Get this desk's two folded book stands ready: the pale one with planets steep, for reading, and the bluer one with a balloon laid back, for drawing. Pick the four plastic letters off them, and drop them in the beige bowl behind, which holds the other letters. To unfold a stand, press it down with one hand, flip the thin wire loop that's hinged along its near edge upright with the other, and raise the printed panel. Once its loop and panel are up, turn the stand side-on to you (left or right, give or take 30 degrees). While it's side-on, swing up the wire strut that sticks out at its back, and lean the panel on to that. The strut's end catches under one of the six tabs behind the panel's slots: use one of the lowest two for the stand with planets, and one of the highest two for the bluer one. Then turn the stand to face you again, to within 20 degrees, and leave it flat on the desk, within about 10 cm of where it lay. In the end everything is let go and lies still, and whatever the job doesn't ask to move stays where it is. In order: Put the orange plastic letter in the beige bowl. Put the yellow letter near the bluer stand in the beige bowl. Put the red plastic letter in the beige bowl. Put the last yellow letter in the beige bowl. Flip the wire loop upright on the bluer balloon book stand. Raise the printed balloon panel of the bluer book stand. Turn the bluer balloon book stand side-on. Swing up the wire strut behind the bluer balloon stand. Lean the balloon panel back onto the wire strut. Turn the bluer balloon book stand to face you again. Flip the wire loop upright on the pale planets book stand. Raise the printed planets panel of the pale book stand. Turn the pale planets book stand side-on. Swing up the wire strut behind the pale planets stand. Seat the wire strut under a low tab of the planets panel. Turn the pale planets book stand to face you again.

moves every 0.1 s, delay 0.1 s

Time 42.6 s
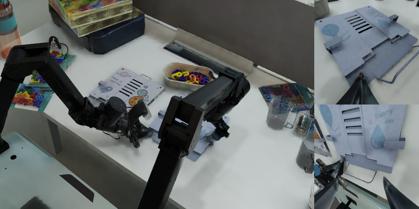C544 R533740474458588522568547444081 L500760484581553525529500404000

R526496521511506509500 L495508499499500503500
R526498522511506509500 L495508499499500503500
R526500523511507509500 L495508499499500504500
R524503523511507508500 L495508499499500504500
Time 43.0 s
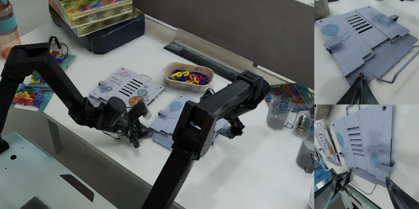C544 R547740484454579539558561446086 L500760484581553525529500404000

R521504522510506508500 L495509499499500503500
R517505520509505507500 L495509499500501503500
R513503516508505507500 L495508499500500503500
R508501511506503505500 L495508499499500503500
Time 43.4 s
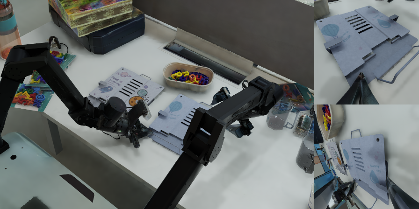C544 R555743491453572551550569448086 L500760484581553525529500404000

R505502509506503505500 L495508499499500503500
R503504508506503505500 L495508499499500504500
R503504507506503505500 L495508499500500504500
R503500507506503504500 L495509499500501504500
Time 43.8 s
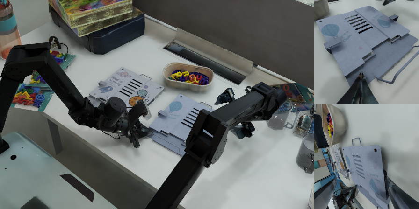C544 R557745493452568556546573450086 L500760484581553525529500404000

R503499506506503504500 L495509499500500503500
R503498506506503504500 L495508499499500503500
R503497506506502504500 L495508499499500503500
R502496505506502503500 L495509499499500503500
